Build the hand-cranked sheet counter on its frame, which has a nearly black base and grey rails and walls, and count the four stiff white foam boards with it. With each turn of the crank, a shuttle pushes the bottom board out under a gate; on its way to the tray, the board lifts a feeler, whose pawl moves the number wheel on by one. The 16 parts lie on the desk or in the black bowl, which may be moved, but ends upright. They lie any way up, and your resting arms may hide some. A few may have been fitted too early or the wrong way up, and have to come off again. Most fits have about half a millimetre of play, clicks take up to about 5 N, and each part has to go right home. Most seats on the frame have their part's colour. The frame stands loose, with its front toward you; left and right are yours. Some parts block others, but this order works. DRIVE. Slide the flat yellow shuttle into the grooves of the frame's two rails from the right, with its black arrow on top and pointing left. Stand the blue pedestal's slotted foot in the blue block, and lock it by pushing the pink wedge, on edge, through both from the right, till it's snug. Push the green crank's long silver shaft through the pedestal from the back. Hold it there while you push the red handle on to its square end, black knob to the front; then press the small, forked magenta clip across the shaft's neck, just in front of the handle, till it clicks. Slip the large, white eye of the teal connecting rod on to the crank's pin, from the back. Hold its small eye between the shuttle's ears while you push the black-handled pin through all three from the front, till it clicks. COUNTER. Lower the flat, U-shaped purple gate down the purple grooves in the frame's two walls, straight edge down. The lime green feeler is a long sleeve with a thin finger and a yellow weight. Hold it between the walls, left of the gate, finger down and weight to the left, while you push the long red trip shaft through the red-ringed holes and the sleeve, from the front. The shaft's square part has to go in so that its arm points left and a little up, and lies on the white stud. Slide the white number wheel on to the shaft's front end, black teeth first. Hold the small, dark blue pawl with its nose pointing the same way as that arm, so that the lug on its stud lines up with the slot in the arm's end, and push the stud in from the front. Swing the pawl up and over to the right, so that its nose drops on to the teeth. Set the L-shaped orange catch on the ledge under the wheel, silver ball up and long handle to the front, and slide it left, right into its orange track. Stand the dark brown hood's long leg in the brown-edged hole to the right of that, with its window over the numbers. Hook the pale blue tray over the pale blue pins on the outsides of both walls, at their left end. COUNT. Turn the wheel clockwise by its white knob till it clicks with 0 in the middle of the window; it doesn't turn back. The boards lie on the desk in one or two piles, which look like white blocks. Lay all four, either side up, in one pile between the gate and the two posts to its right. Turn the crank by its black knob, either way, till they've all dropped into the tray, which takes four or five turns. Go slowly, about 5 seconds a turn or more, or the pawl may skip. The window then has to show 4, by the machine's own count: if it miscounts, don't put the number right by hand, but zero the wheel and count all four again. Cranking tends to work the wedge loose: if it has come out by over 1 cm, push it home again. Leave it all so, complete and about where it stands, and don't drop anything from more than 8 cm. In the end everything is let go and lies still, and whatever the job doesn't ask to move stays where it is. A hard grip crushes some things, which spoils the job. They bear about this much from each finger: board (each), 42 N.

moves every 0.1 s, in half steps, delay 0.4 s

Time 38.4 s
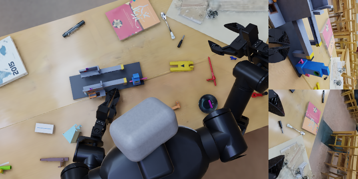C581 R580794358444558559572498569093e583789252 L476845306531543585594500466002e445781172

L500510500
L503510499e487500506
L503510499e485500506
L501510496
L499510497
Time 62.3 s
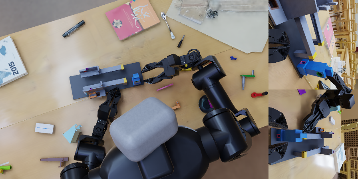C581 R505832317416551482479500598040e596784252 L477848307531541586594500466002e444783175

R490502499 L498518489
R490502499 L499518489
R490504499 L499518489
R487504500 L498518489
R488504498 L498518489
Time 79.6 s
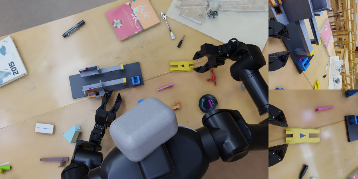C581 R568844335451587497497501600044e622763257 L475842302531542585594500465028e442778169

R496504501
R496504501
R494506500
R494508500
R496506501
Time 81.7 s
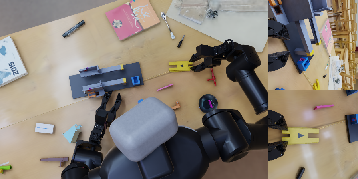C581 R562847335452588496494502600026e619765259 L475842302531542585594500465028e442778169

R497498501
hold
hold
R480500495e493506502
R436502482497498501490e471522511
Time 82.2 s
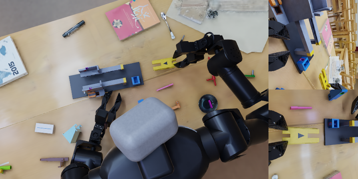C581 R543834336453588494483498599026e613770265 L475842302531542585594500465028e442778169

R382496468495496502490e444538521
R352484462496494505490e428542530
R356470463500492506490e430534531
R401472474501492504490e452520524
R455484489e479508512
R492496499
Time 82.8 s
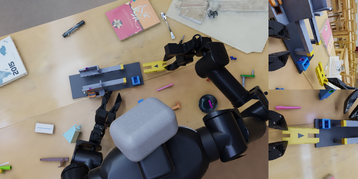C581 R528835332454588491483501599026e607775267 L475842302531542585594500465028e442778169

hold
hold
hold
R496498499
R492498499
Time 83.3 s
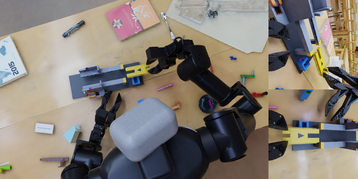C581 R512831328452587490479500598026e598779272 L475842302531542585594500465028e442778169

R490498499
R492500499
R494500498
R494500500
R494498500
R494498500e502494511
R494500498e504494512
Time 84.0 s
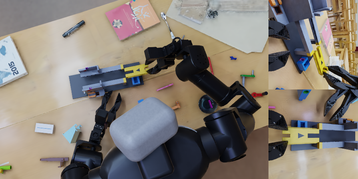C581 R511831327452587490479500598026e597779272 L475842302531542585594500465028e442778169

R496500501
R494500500
R494500498
R494500498
R492500499
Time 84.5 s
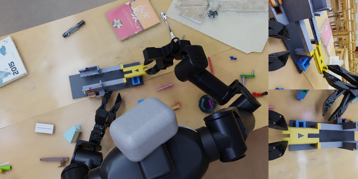C581 R509831327452587490479500598026e597779273 L475842302531542585594500465028e442778169

R492498499
R496500499
hold
hold
hold
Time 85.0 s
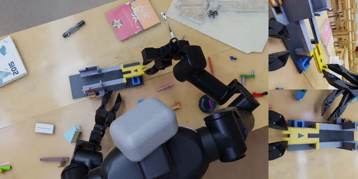C581 R508831327452587490479500598026e596779274 L475842302531542585594500465028e442778169

R492500499500500500506
R486500497
R486498497
R486500497
R486500497
R486500497
R486500497
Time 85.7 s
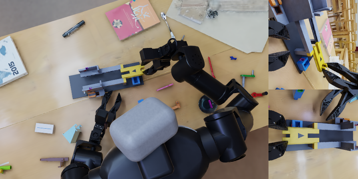C581 R506831327452587490479500598026e595779274 L475842302531542585594500465028e442778169

R486500497
R486500497
R486500497
R490500499500500500514
R496500501500500500509
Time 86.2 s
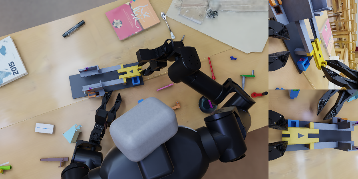C581 R502831326452587490479500598026e592780275 L475842302531542585594500465028e442778169

R502500501501500498506
hold
hold
hold
R508500503
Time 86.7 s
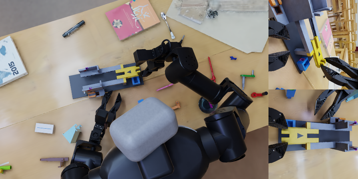C581 R500831325452587490479500598034e591781276 L475842302531542585594500465028e442778169

R511500504
R514500503
R513502500
R511502499
R511500499
R508500501
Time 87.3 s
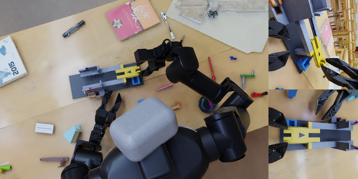C581 R501830326452587490479500598034e591780276 L475842302531542585594500465028e442778169

R508502501
R509502499
R511502499
R510500501
R510500501
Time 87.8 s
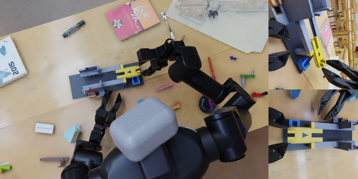C581 R504830326452587490479500598034e593780275 L475842302531542585594500465028e442778169

R510500501
R509502499
R511502499
R506502500
hold
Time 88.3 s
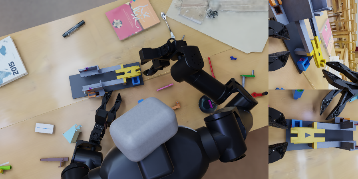C581 R506830327452587490479500598034e595779275 L475842302531542585594500465028e442778169

hold
hold
hold
R499504497499500502500
R497508497
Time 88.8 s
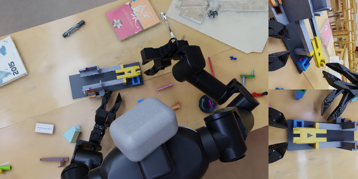C581 R507830327452587490479500598034e596779274 L475842302531542585594500465028e442778169

R496508499499502502478
R494502498499502502478
R494500498500500500483
R494500498500500500494
R488500498
R484500497
R480498497
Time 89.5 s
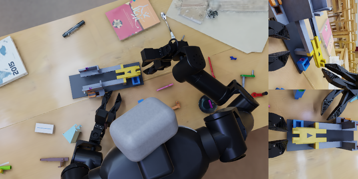C581 R507832327451587490480500598017e595780273 L475842302531542585594500465028e442778169

R480498497
R476498496
R472500495
R472500495
R472498495
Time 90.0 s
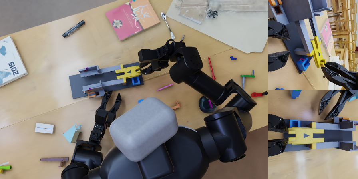C581 R504832326451587490480500598014e593780274 L475842302531542585594500465028e442778169

R470498494
R470498494
R470498494
R470498496
R472498497
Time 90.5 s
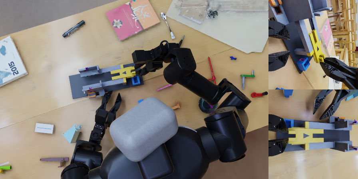C581 R498832325451587490480500598014e589782276 L475842302531542585594500465028e442778169

R472500495
R470500494
R472498495
R472498497
R470498496
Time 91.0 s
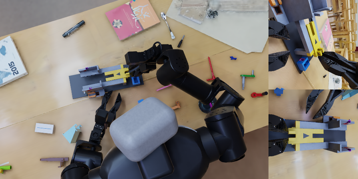C581 R491832324451587490480500598014e584783277 L475842302531542585594500465028e442778169

R472498495
R472498495
R470500496
R472498495
R474498495
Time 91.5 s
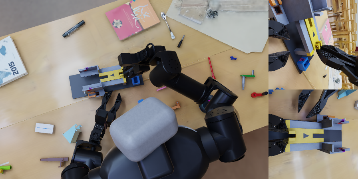C581 R484832322451587490480500598014e578784278 L475842302531542585594500465028e442778169

R474498495
R474498495
R482498498
R484498499e493494514
R482500498e492494516
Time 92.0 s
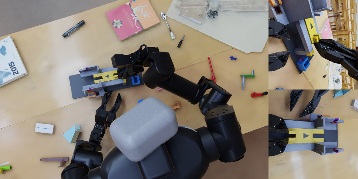C581 R478832321451587490480500598014e573784279 L475842302531542585594500465028e442778169

R489498501
R494500500
R496498499
R504492499
R512484502
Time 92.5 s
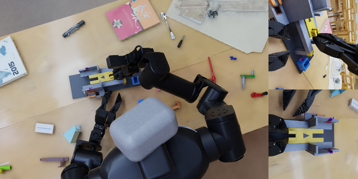C581 R473832320451587490480500598014e570783281 L475842302531542585594500465028e442778169

R517482506
R519482506
R519480506
R519480506e519490513
R511488506
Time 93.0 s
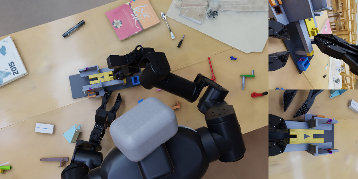C581 R474830320451587490480500598014e571783282 L475842302531542585594500465028e442778169

R502496505
hold
hold
R510500495e511500498
R536504481e544498488
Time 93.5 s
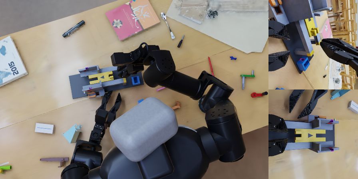C581 R478827321451587490480500598014e576781284 L475842302531542585594500465028e442778169

R571506461501498503500e583492474
R593504439502494501500e613480460
R603496417501490498500e622466457
R595486402500486500500e619452461
R582478397500484500500e607444465
R563478409499486497500e580448477
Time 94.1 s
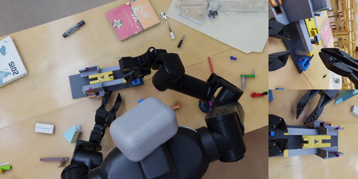C581 R488827316450586490478499598014e586779281 L475842302531542585594500465028e442778169

R536484438498490499500e547466486
R515492475e519486494
R504498495
hold
hold
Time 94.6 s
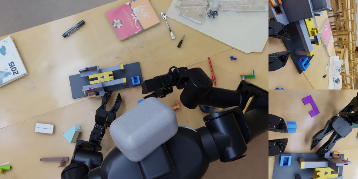C581 R507823293452586484467499594014e611769273 L475842302531542585594500465028e442778169

hold
R502500494e500498500
R503502484498498499500e503498497
R503504480e503500497
R503502486e501500498
R501500496
R502500501
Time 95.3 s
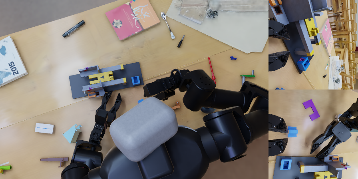C581 R509822291452586483466499594014e614767272 L475842302531542585594500465028e442778169

hold
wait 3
R499512497500498500537
R495524496500498500537
R497526497498500499529
R495522496498500499512
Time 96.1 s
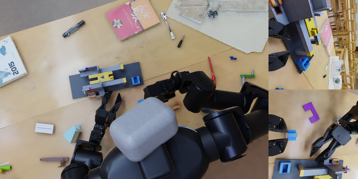C581 R509823288453586482465500594014e614767271 L475842302531542585594500465028e442778169

R492522497
R492520497
R494514498
R494512498
R494514498
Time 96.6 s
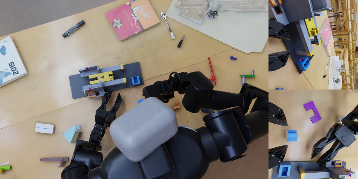C581 R509828288453587481465501594050e614768271 L475842302531542585594500465028e442778169

R494516498
R496514499
R495512496
R497508497
R497508497
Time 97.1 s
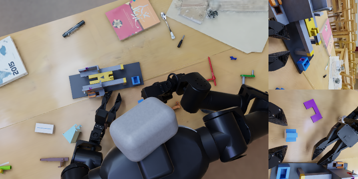C581 R507832288453587482465501594050e613769270 L475842302531542585594500465028e442778169

R496510499
R496510499
R496508499
R494508498
R494510498
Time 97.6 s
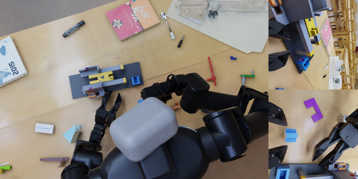C581 R507834287453587482465501594050e612769269 L475842302531542585594500465028e442778169

R494510498
R496508499
R494508498
R494508498
R494508498
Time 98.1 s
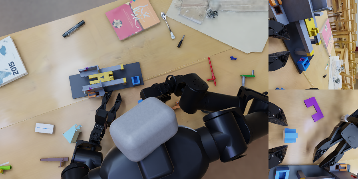C581 R506836287453587481465501594050e612770269 L475842302531542585594500465028e442778169

R494506498
R496502499501500503460
R496500501501500503460
R500500500500500500460
R500500500500500500467
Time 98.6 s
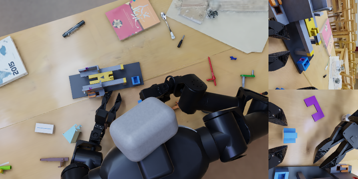C581 R506838287454587481465501594050e611771268 L475842302531542585594500465028e442778169

R500500500500500500467
R500500500500500500467
hold
hold
hold
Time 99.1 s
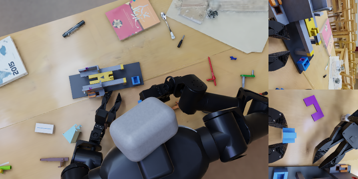C581 R505839287453586482465500594034e611771268 L475842302531542585594500465028e442778169

hold
R488480540502504501490e485508514
R471436610505512504490e458520536
R463416633508514507490e451520544
R477446579507508504490e472510526
R493486521
R498500499
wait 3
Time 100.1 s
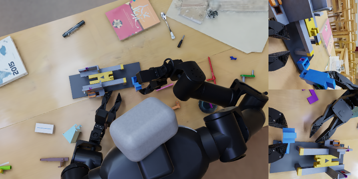C581 R501827305450586487471497596034e604774274 L475842302531542585594500465028e442778169

R494502523500506500490e485508506
R487506569497516497490e457518521
R487504582496520494490e449518527
R489496549499510497490e471508517
R496496511
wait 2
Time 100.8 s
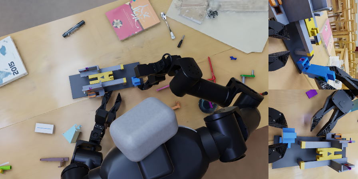C581 R500829312451587489478500597034e600776276 L475842302531542585594500465028e442778169

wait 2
R500502500499500502490
R499502497499500504490
R500506500
R500506500
R498504499
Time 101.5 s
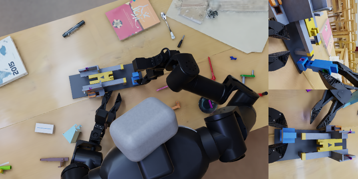C581 R499828316451587490480500598034e596777278 L475842302531542585594500465028e442778169

R498504499
R498506499
R498506499
R498504499
R498504499
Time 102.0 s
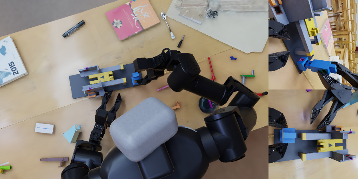C581 R499829316450586489480501598034e597777277 L475842302531542585594500465028e442778169

R498506499
R498506499
hold
hold
hold
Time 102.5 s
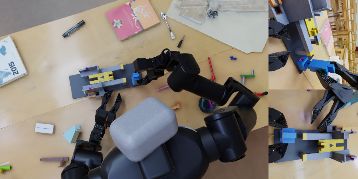C581 R499830316450586489480500598034e597778276 L475842302531542585594500465028e442778169

hold
R498504499
R498508499
R500510500
R500508500
R500506500
R498506499
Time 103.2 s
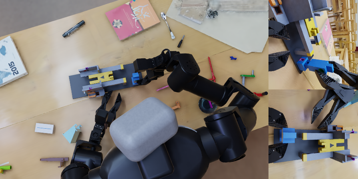C581 R499832316450586489480500598034e597778276 L475842302531542585594500465028e442778169

R498508499
R500510500
R501510498
R501506498
R498504499
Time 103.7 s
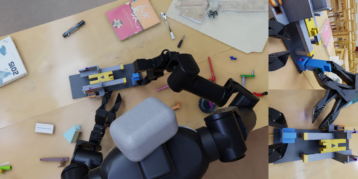C581 R499833316450586489480501598034e597778275 L475842302531542585594500465028e442778169

R498504499
R500504500
R500504500
hold
hold
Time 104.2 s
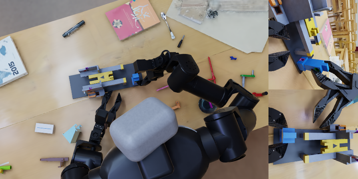C581 R499835316450586489480501598034e597778274 L475842302531542585594500465028e442778169

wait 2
R500500500500500500526
R500500500500500500526
R506490502500500500523
R512480502500500500510
R515476505
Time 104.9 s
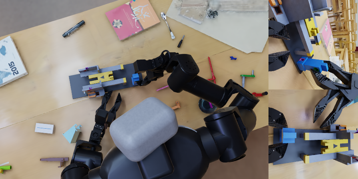C581 R499836316450586489480500598035e597778274 L475842302531542585594500465028e442778169

R509488503
R504496501
hold
hold
hold
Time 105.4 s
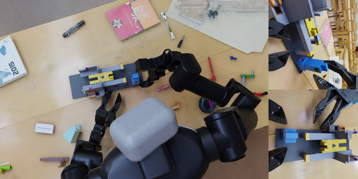C581 R500833316450586489480500598058e599777275 L475842302531542585594500465028e442778169

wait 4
R526510498503498492500e514492496
R587532492508492477500e548474491
R651552480511486462500e579452485
R684550470512482453500e590434484
R668534467509480455500e578434489
R610518474506484470500e548452495
R541506486501492490500e520480498
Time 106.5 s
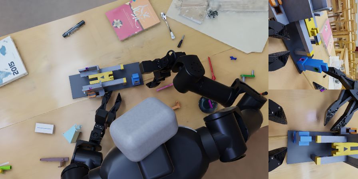C581 R513836316460591492476499597058e604774274 L475842302531542585594500465028e442778169

R508502496
hold
hold
hold
R498506499500500500465
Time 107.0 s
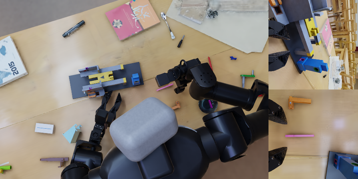C581 R542842311486599494465501594058e618762272 L475842302531542585594500465028e442778169

R498510499500500500465
R498512499500500500472
R498512499500500500489
R496510499
R496508499
R496508501
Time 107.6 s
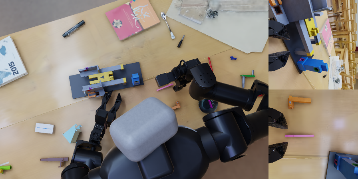C581 R542844311486599494465501594030e618763272 L475842302531542585594500465028e442778169

R497508501
R497510501
R497510501
R496508499
R496508501
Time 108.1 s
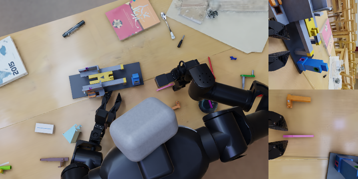C581 R541846311486599494465501594024e617764271 L475842302531542585594500465028e442778169

R496508501
R497510501
R497506501
R498504499498500499477
R498502499500500500477
